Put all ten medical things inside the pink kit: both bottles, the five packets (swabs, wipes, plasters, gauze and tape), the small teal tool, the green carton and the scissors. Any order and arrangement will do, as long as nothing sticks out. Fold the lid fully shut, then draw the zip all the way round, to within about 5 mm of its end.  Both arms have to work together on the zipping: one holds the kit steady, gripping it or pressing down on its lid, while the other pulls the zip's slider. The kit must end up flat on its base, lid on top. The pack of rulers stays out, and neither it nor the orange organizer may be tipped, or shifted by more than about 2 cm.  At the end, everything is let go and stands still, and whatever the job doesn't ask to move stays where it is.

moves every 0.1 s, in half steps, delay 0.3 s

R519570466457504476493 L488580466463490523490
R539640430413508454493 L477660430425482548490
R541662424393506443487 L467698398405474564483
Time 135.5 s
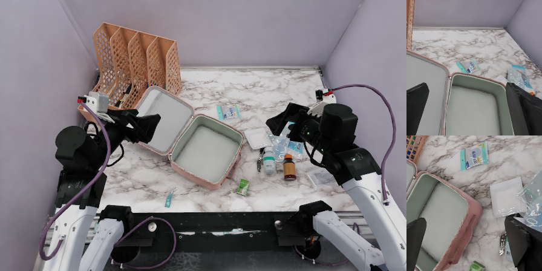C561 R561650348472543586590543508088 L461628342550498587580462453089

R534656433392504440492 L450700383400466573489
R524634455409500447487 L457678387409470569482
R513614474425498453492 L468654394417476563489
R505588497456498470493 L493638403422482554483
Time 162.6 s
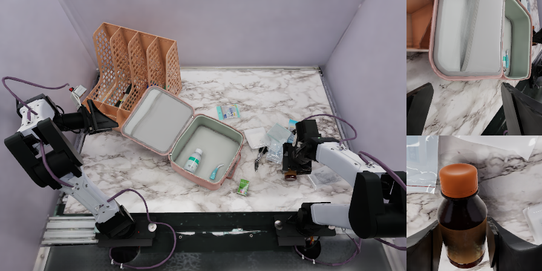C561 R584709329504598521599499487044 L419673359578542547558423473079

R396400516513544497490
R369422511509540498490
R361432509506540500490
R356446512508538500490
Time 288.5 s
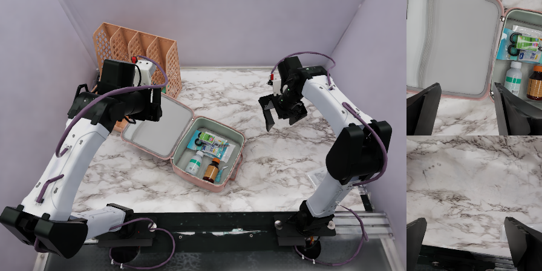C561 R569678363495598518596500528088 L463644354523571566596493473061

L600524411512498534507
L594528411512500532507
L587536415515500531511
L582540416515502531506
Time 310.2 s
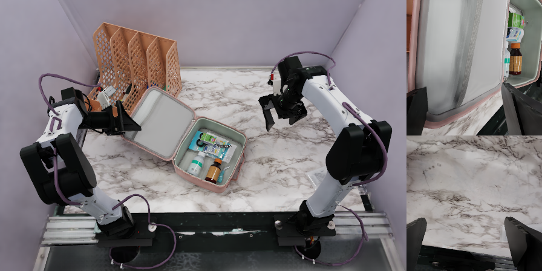C561 R569678363495598519596500528088 L438676357573555540566429476079

L506474493496490522500
L516450488501486535496
L519432484506486547500
L521426485513484551493
L520430487513480553495
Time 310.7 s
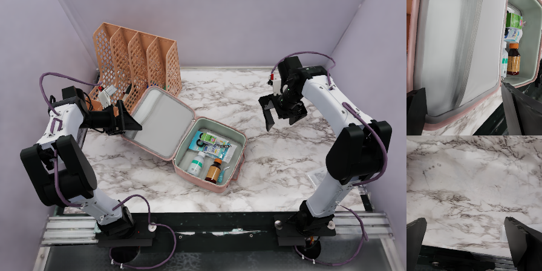C561 R569678363495598519596500528088 L440674357572557540568431477079

L521446485513476553493
L522452487512474555500
L522456487514472555493
L521456491518470557500
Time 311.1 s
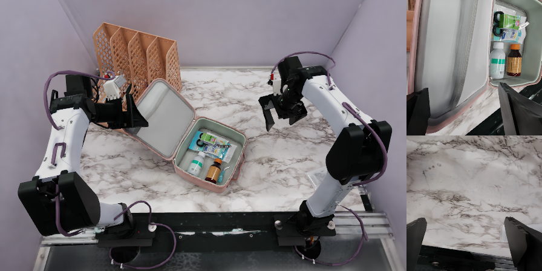C561 R569678363495598519596500528088 L448660354560566546580448471072

L520460493523468556493
L520460495526466557500
L526466495531466556500
L533468494534468552500
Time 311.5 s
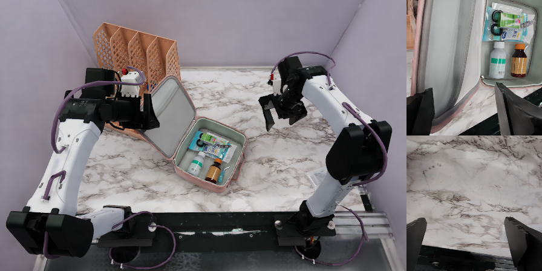C561 R569678363495598519596500528088 L459652349545573552589469467064

L539478494533472548500
L545486495530472543500
L549500501525474540500
L553512502523476537500
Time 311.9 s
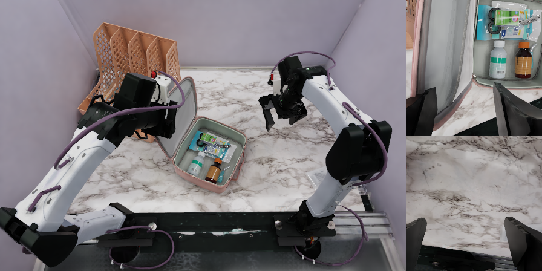C561 R569678363495598519596500528088 L471648343531575558593489464061

L553522502522476533506
L555524502525478531506
L553530504525478529509
L552536506528480528505
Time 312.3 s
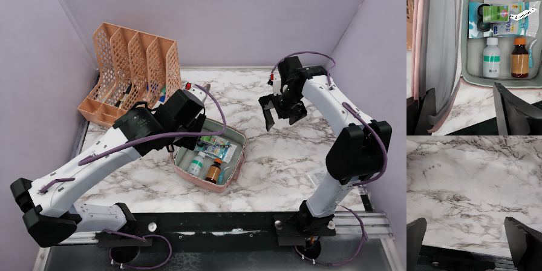C561 R569678363495598519596500528088 L487650336519576562591510460061

L545544508528482528508
L541548509528482528505
L538552512530484529508
L538556512530486527505
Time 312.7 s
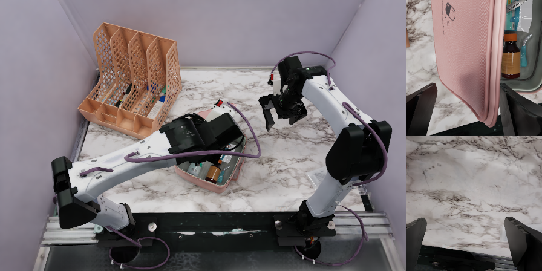C561 R569678363495598519596500528088 L500658330509577563588523460071

L529550516529488524500
L522544520529490522500
L512534524528490518500
L508530525528490518500
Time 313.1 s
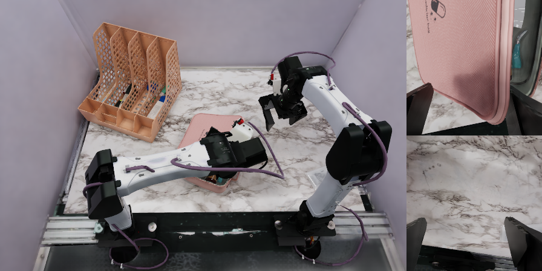C561 R569678363495598519596500528088 L509671326498576565584536460079

L511520521527490515500
L516510519526492513500
L521498516525494509500
L521492516525494509500
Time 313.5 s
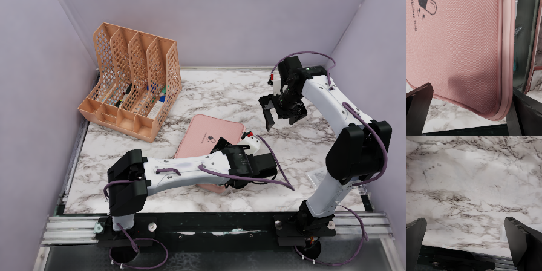C561 R569678363495598519596500528088 L513680324491575566581544461079

L519488515525494509500
L517490515524496512500
L503478513523496516500
L494460515522498518500
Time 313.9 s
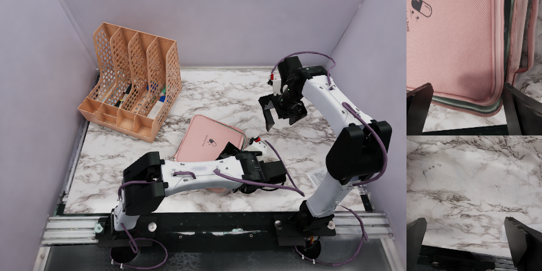C561 R569678363495598519596500528088 L519684322490575566581545462079

L488434522523498514500
L487414527524498512500
L494422531525498507500
L500436533526496503500
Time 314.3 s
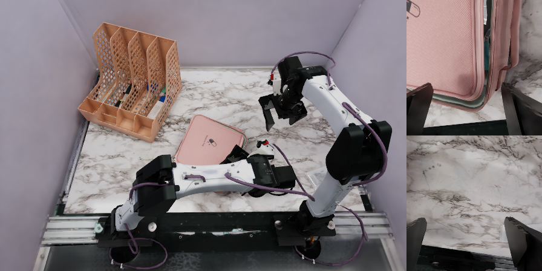C561 R569678363495598519596500528088 L523683320488575565580547461079

L493464533526496505500
L489482532525496509500
L486488531524496511500
L487488532524496511500
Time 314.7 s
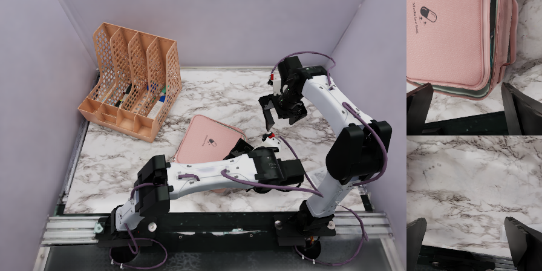C561 R569678363495598519596500528088 L526673320491574566581544462079

L488488530525498509500
L490486530523498508500
L490484528523498506500
L491486527519498505500
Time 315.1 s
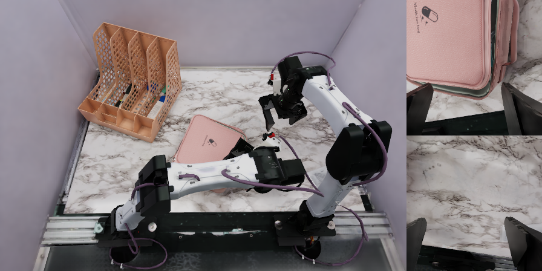C561 R569678363495598519596500528088 L525673320490574566581545462079

L492490523517498505500
L493494517513498506500
L495496511509498504500
L494500507
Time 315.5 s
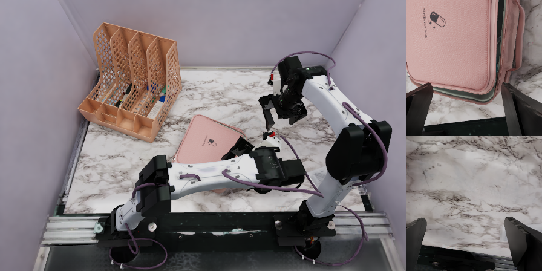C561 R569678363495598519596500528088 L525671322489570570581548465079

L495500503
hold
hold
hold
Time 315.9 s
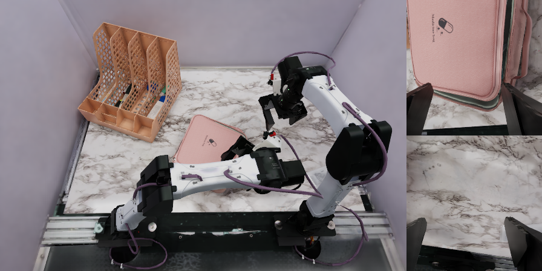C561 R569678363495598519596500528088 L524671324487566574580551468079

hold
L458492501459518514496
L417484507420536529500
L391476521401546521491
L381460537400548503493
L391464529412552481490
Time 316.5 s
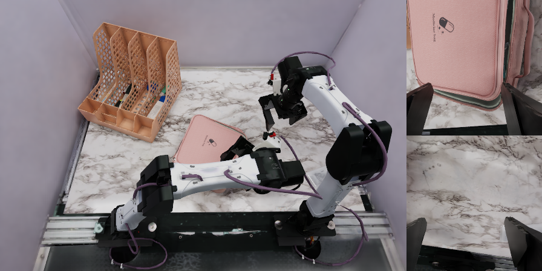C561 R569678363495598519596500528088 L522672324485569571576553463078

L407476515420560466494
L426492505434568452490
L442498507447570441493
R459504483498498499500 L455504507466574427490
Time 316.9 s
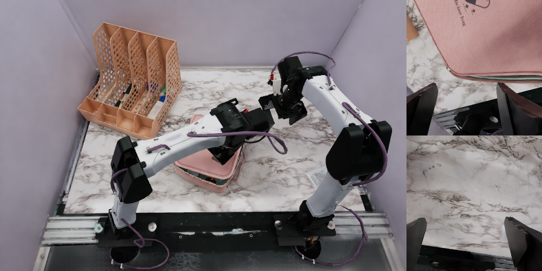C561 R569678363495598519596500528088 L501667333486592538568536436067

R416508467494494498500 L469502508483576417494
R376510453493486496500 L479508509501576409490
R358514442491480496500 L488508513519576404493
R367518440489480493500 L496514515536572404490
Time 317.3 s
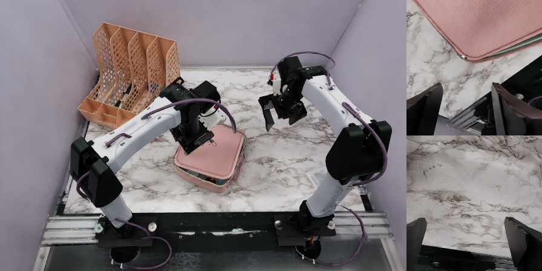C561 R567678363495598519596500529088 L482669335508599511557504418056

R376520445487482493500 L500516516550568406494
R379518449488482491500 L502520515557554416491
R379516449490480491500 L501524513559544427495
R388514454492482492500 L506522508548530444495
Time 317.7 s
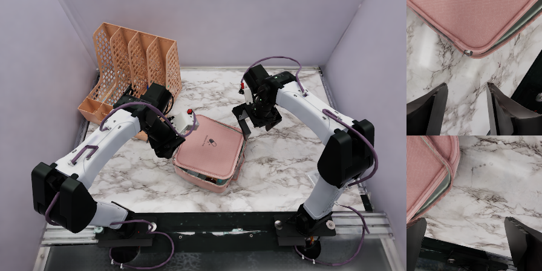C561 R544679354492599515590501543088 L469676334542590505536488407044

R400514457492482492500 L509520506534520457500
R425510472496488493500 L519504507521512468500
R444508483498490493500 L521492506511508476500
R475506491500496494500 L527478509510508478500
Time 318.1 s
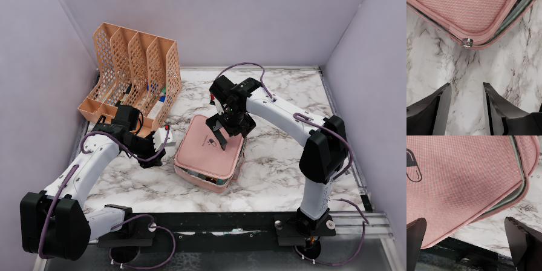C561 R523682347492599510583501556088 L462686331563577512524496403037

R495504497500500494500 L526472511512508478500
R507506498498504493500 L526472511512508478500
R509504498498504493500 L526472511512508478500
R507504498498504493500 L526474511509508480500
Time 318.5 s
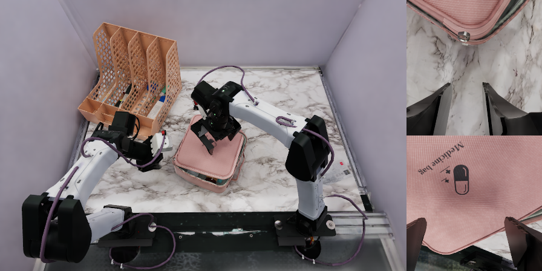C561 R513682344491599509578501562088 L461689330565575513524496403036

R506504500 L526474511509508480500
R504504501 L527476509509508480500
R502504501 L523480506507506483500
L518482503506506487500
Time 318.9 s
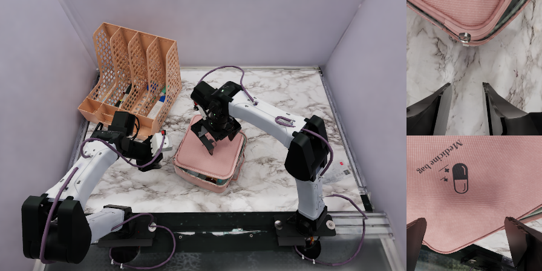C561 R514682344493599509579500561088 L462689330566574514523497403036

L513488499503504490500
L509494498500502494500
L504496499
hold
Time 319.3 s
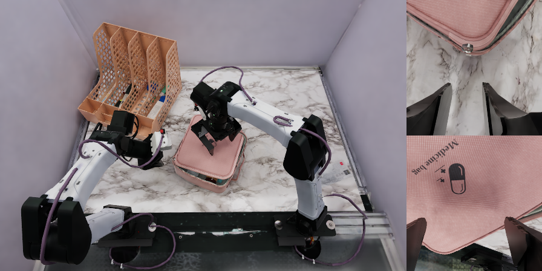C561 R514683344495600508580499560088 L464687331571569514521499402036

hold
hold
hold
R492516506503500505500 L510508517502494501500
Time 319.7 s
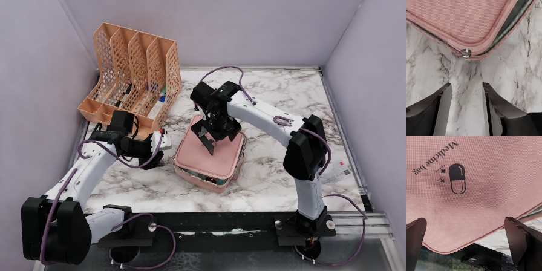C561 R514683344495600508580499560088 L465686331573567514520499402036

R484534512506500508500 L522514533506490502500
R490542508507500506500 L531524531504492501500
R500546500503500503500 L533538517501494502500
R506540493 L524542504497496505500
R508532492501500502500 L517542498496498507500
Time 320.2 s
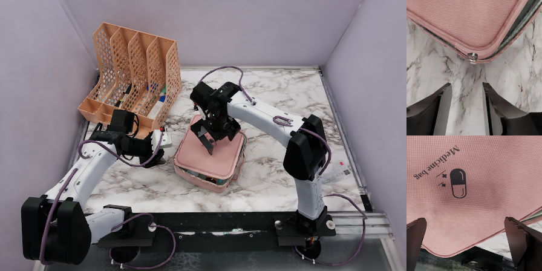C561 R513684345493599509580500560088 L466685333573566516521501402036

R511528490500500500500 L507530498496498507495
R512528487 L499526496496498509495
R513526489495498495500 L495522495496498509494
R511526489495498495500 L495520495496498509494
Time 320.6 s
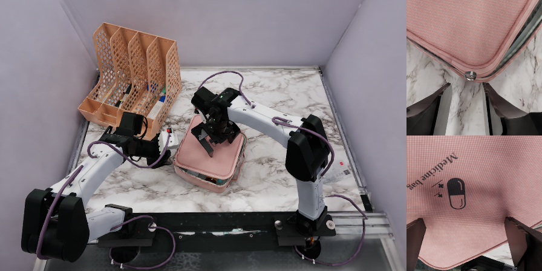C561 R514688345492599511580500560088 L471689334574565516521500402036

R511526489495498495500 L495520495496498509495
R513526489495498495500 L495518495496498507494
R513526489495498495500 L495518497498498508494
R511526489495498495500 L495518497498498508494
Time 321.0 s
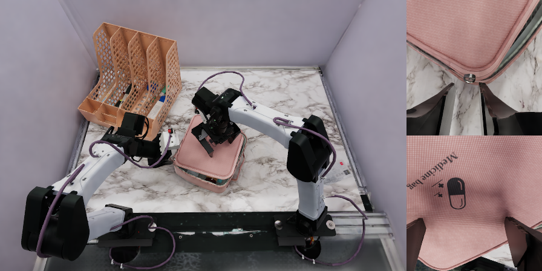C561 R514688345492599511580500560088 L472690334574565515520499402028

R511526489493500494500 L495516497498498508494
R511526489493500494500 L497512497498498506494
R511526489493498494500 L498506501499498504494
R511526489493498494500 L498502501499498502494
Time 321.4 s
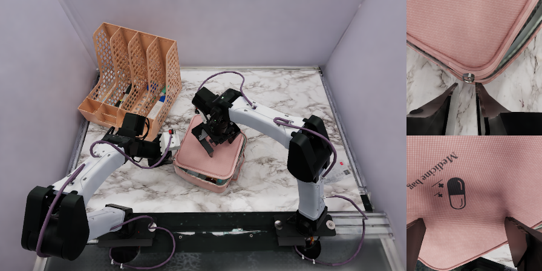C561 R514688345491599511580500560088 L471691333573567515521499402020

R513526489493498494500 L499500502500500500494
R511526489493500494500 L499498502502500501495
R511526489493500494500 L499498502502500501495
R511526489493500494500 L499500502502500501495
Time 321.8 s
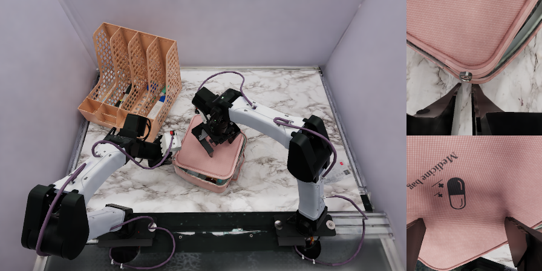C561 R514688345491599511580500560088 L471692333572568515521498402012

R511526489493498494500 L499498502502500501495
R511526489493498494500 L499498502502500501507
R511526489493498494500
R511526489493500494500
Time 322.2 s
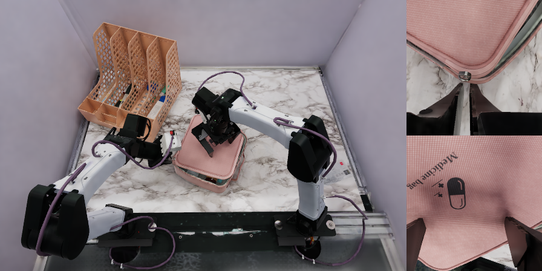C561 R514688345491599511580500560088 L471692333572568515521498402010

R511526489493498494500
R511526489493498494500
R511526489493498494500
R511526489493498494500
R511526489493498494500
R511526489493500494500
R511526489493500494500
R511526489493498494500
R511526489493498494500
R511526489493498494500
R511528489493498494500 L495502505498474499500
R511532489495498495500 L492506508496448501500
R511532489493500494500 L487506503496420501500
R511530489493500494500 L484506500492402500500
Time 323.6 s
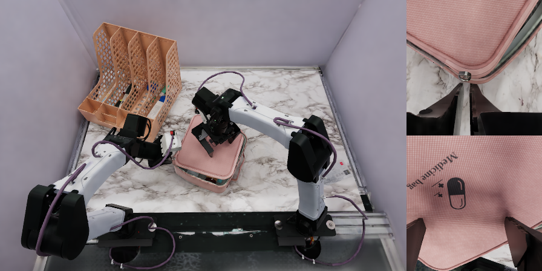C561 R514688345491599511580500560088 L471692333571569515522499402011

R511530489493498494500 L482506497492394498500
R511530489493498494500 L480506497495388497500
R511530489493498494500 L489504495497394495500
R511530489493498494500 L491504494500400494500
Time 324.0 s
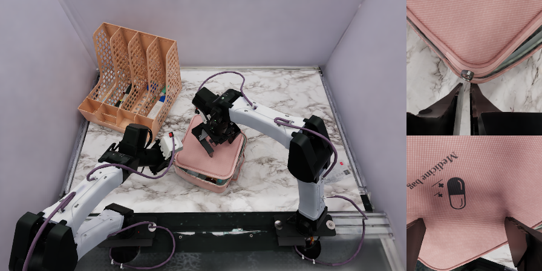C561 R514688345491599512580500560088 L471692331564568536548501412011

R511530489493498494500 L502502492502414494500
R511530489493500494500 L512498493502424492500
R511530489493500494500 L528498487503436490500
R511530489493498494500 L540498484503442490500
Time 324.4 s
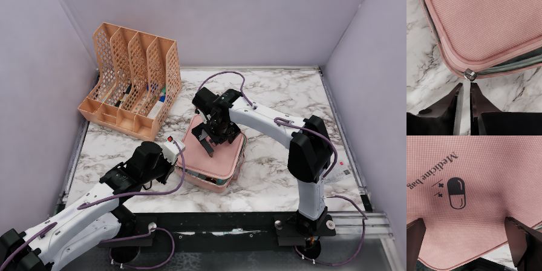C561 R514688345491599512580500560088 L473692326546568557577501436011

R511530489493498494500 L556498477500452492500
R512530487493498494500 L567498474498460493500
R512530487491498494500 L573500474497472495500
R512530487491498494500 L576502472497480495500
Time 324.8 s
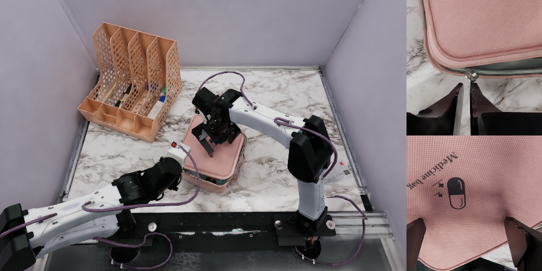C561 R514688345491599512580500560088 L479692321533566568590501456011

R510530486491498494500 L576502472497482495500
R510530486491498494500 L573502474497482495500
R510530486491498494500 L573504476497482497500
R510530486491498494500 L570506477498484499500
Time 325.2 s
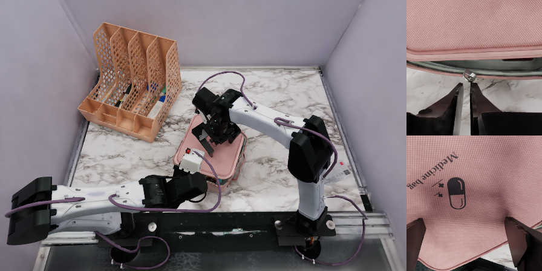C561 R514688345492599512580499560088 L490693316526567570593502464011

R510530486491498494500 L555508479498482501500
R510530486491498494500 L542510482499478502500
R510530486491498494500 L520508487499460504500
R512530487491498494500 L503506488500444506500
